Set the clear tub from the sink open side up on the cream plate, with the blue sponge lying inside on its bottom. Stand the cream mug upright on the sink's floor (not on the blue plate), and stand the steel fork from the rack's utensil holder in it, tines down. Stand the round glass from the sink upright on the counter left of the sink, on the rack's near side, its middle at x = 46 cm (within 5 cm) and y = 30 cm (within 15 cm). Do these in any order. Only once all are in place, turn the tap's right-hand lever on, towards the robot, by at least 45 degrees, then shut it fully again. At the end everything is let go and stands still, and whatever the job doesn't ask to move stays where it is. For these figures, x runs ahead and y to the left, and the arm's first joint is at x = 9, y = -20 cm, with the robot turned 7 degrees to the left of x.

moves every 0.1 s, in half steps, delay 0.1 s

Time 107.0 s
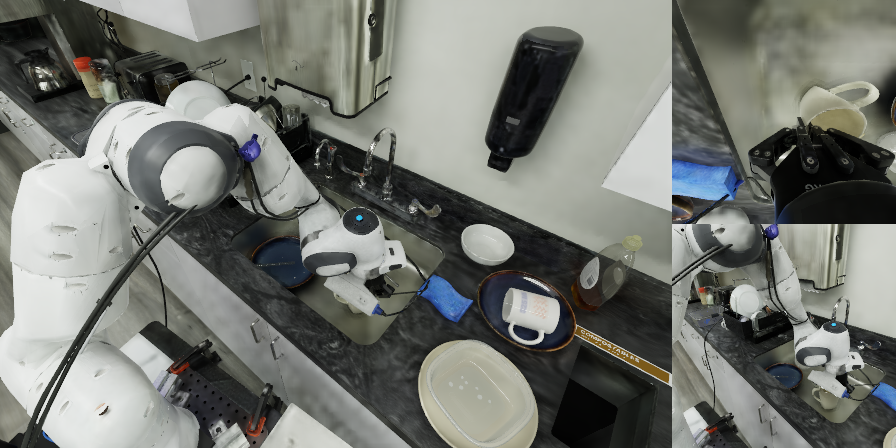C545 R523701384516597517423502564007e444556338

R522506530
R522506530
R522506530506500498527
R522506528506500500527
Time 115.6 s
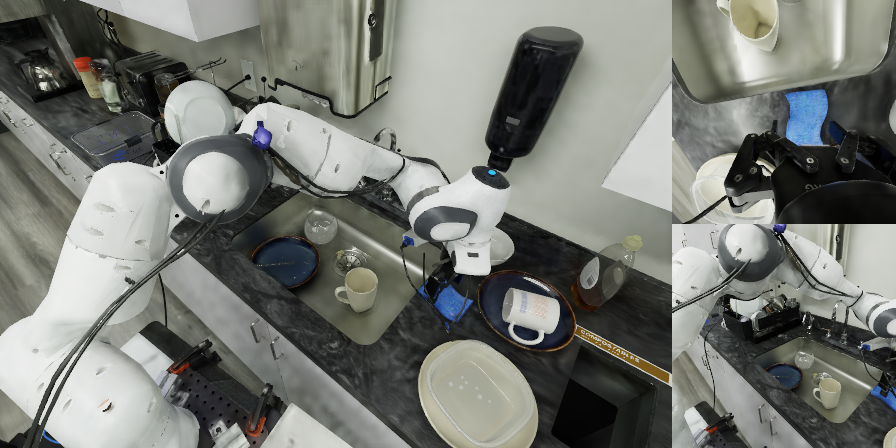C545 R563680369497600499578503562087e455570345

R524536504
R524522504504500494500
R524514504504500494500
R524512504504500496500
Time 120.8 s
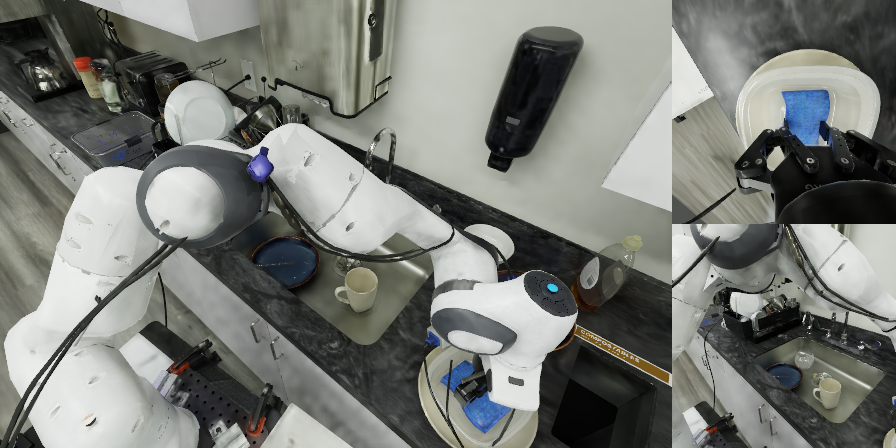C545 R565681311499600499587501550060e460562330

R493496507502500500520
R494494505502500500511
R494494504
R496494502
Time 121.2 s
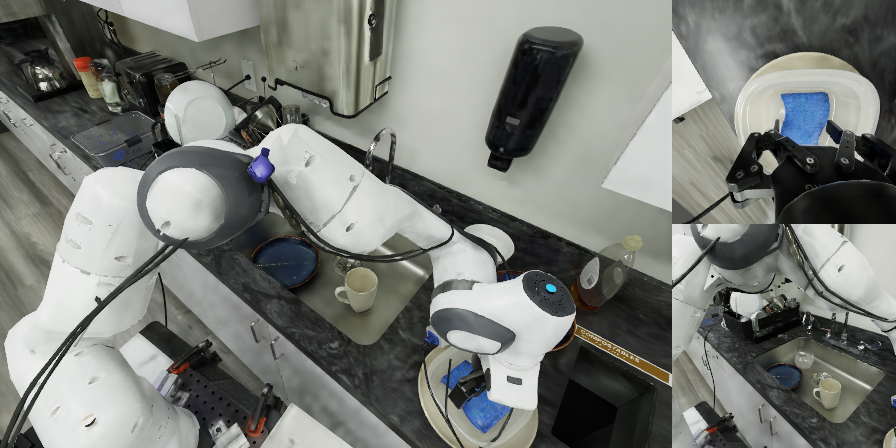C545 R565681312499600500587501550081e460562330

R496494500
R498498500
hold
hold
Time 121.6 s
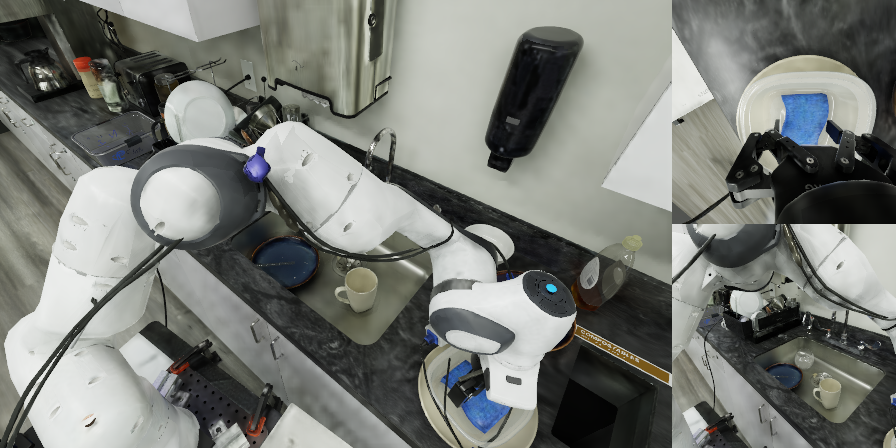C545 R565680312499600501587500550081e459561329

hold
hold
hold
R500500496
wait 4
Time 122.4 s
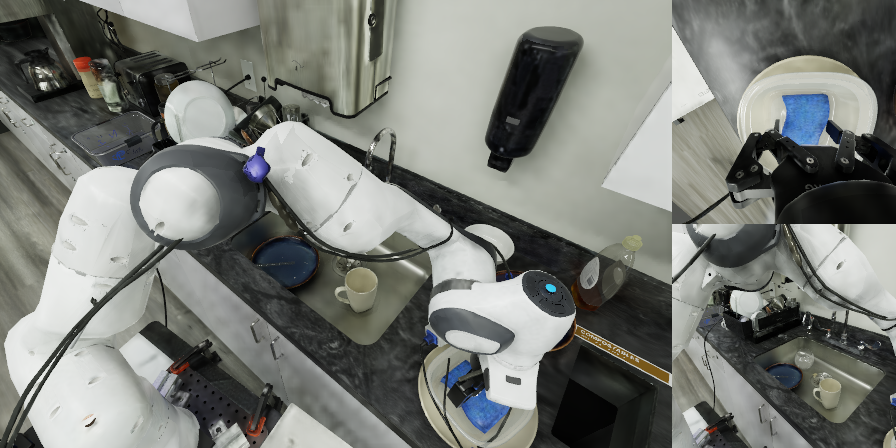C545 R564680312499600501587501550081e459561329

R502488498
R502476500
R502440500
R502406500
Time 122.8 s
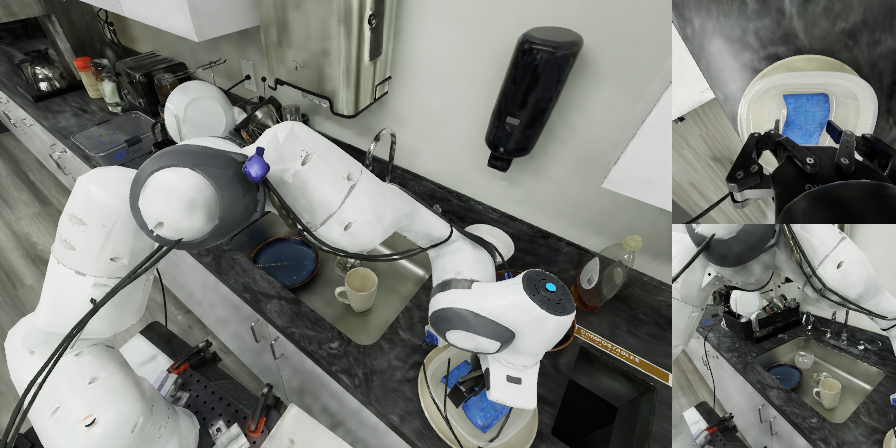C545 R565679311499600500586501551081e458560328

R493382515502498500500
R479370532506496500500
R455396567508484501500
R434426593510474499500
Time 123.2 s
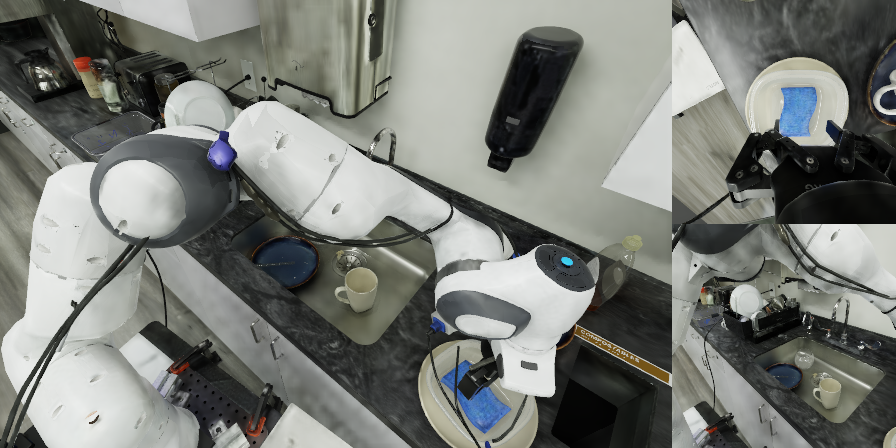C545 R566663313503600500584498554081e452554325

R410470623514462499493
R392502642516452497493
R388518649517446493491
R387524651519442491500
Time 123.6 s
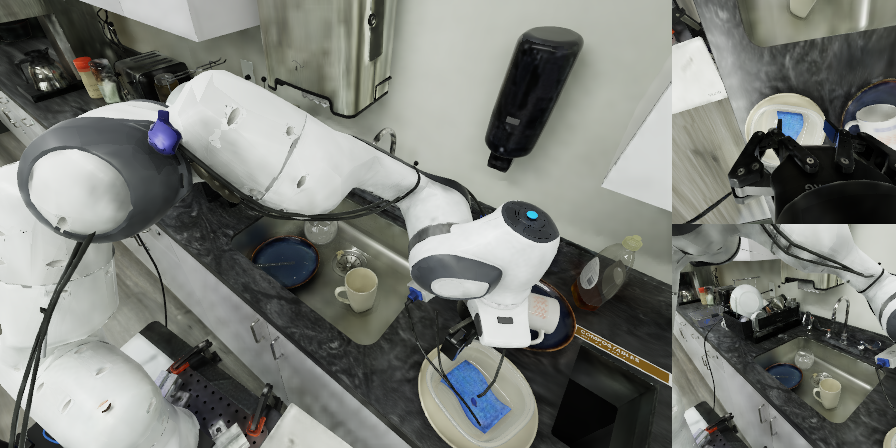C545 R555660332504600506572493569073e443547322

R387522651519440491493
R390518650519440489500
R392516646521440490493
R392518646521442490500
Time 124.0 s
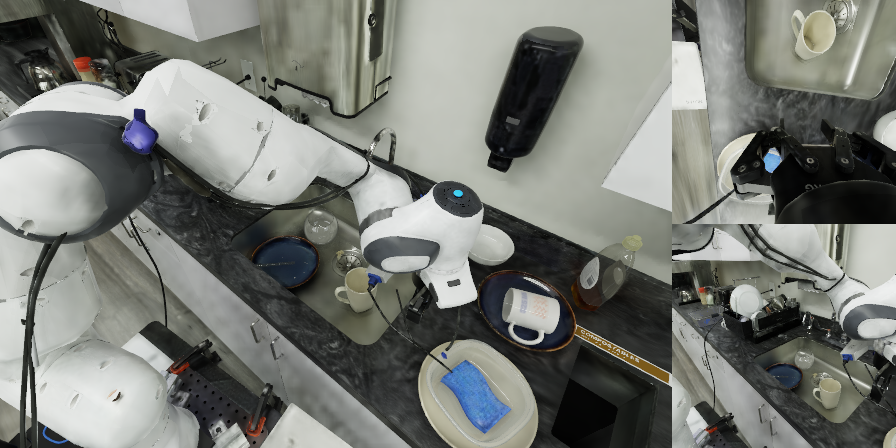C545 R540664356506599515547484587066e436543319

R394518644521442492493
R398520644521444492500
R400522644521444492493
R404524645519444489500
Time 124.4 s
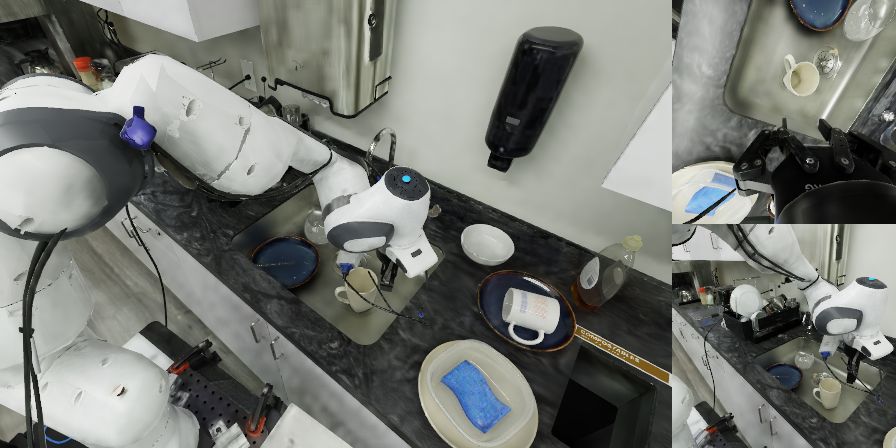C545 R525666380504597526519474595058e432542319

R406526643519444489494
R408528643517444489500
R412534641517444489493
R416538644515444489500
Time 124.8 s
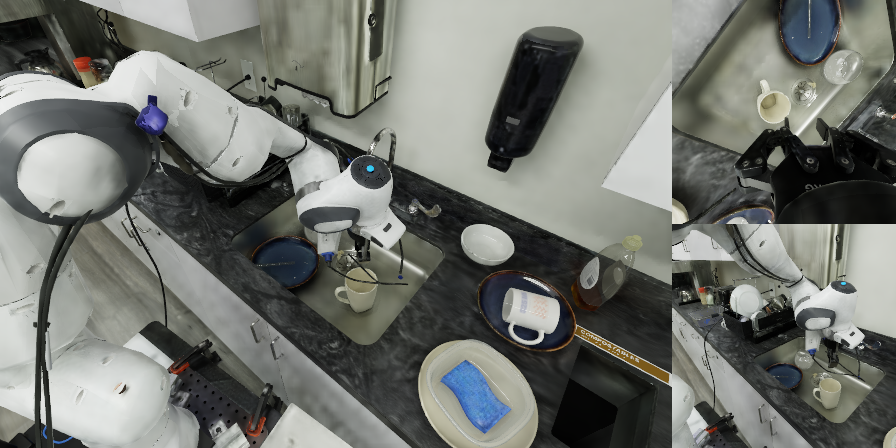C545 R511668399500594535493465594051e429542323

R422538648515444487494
R427540655515444487500e512540575
R427542657515444487493e516546580
R429544659515444489500
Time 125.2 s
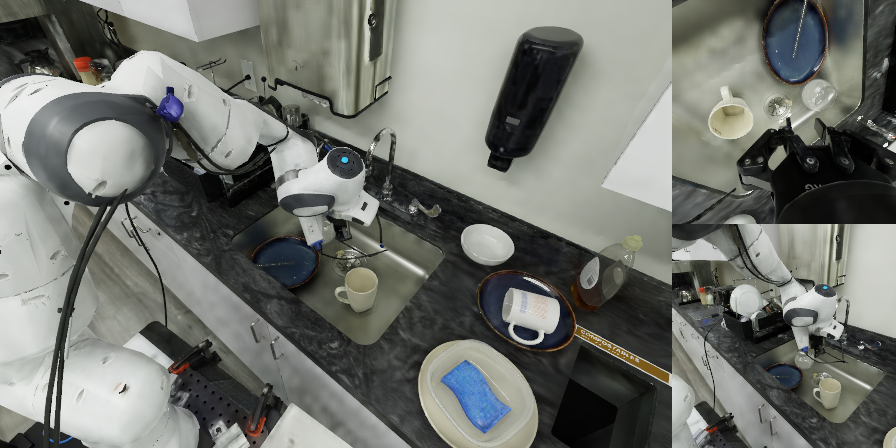C545 R493671424494591542461459582045e428546331

R433546655517446491493
R437548653517448491500
R447560640515456493500
R456572627512464495500
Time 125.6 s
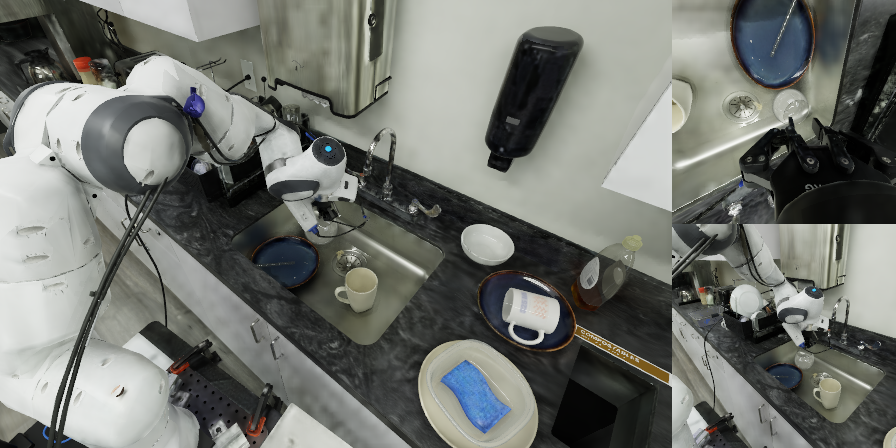C545 R481674445487588546438457565037e429552340

R474584598508478499500
R490592577504488500500
R504580554
R509566541
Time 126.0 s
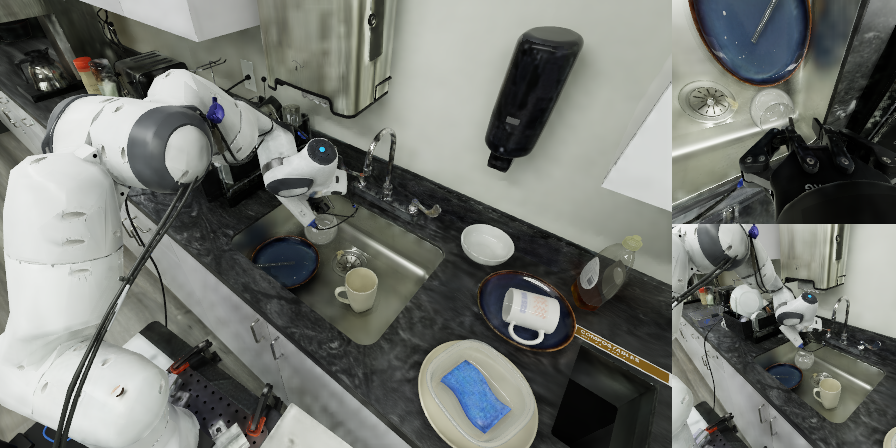C545 R475683456483587546431456558037e431559348

R512546529
R510530521
R509522515
R507520511
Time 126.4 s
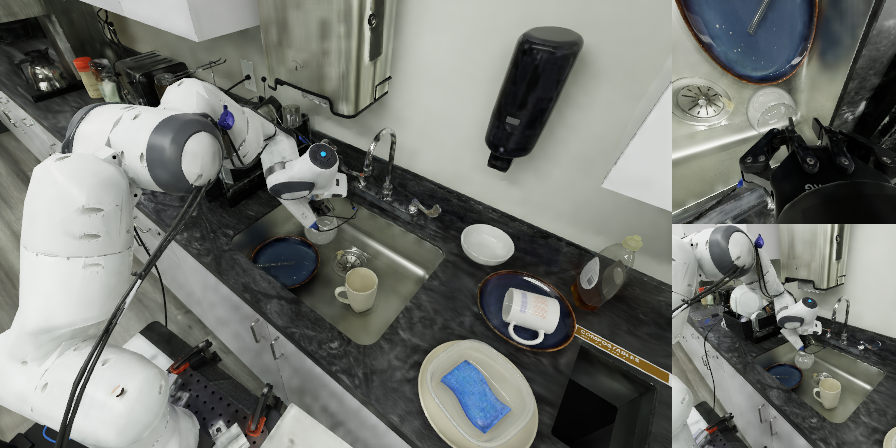C545 R476686459484587546431457558037e432563352

R505520508
R505522506
R505520506
R504516504
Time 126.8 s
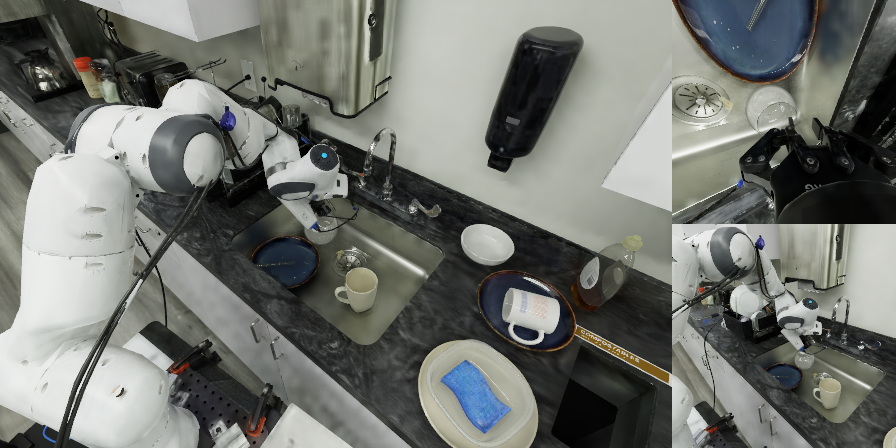C545 R476688459483587547431456557037e432564352

R502508504
hold
R498496500
R498494498
